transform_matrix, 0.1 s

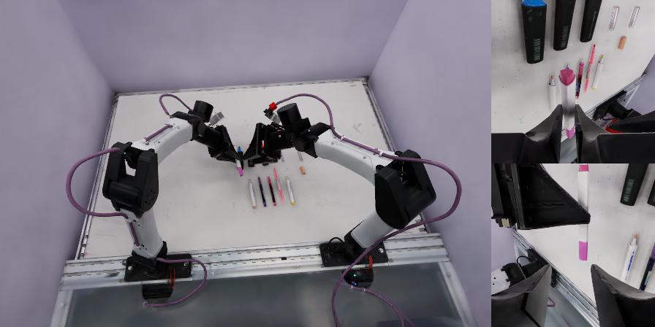R 289 -5 158, 25 74 -62, 10 -66 -75, 45. L 327 46 103, 7 -61 -79, 15 -77 61, 12. Camera -137 27 889, 48 -2 -87, -7 -100 -2
right matrix: 0.963 0.104 0.248 0.289 -0.121 -0.656 0.745 -0.005 0.240 -0.747 -0.619 0.158; gripper: 0.045
left matrix: 0.986 0.147 0.074 0.327 0.162 -0.775 -0.611 0.046 -0.033 0.615 -0.788 0.103; gripper: 0.012

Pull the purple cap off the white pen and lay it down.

right matrix: 0.964 0.074 0.255 0.286 -0.140 -0.674 0.725 -0.004 0.226 -0.735 -0.639 0.138; gripper: 0.046
left matrix: 0.988 0.118 0.099 0.336 0.154 -0.742 -0.653 0.031 -0.004 0.660 -0.751 0.120; gripper: 0.000
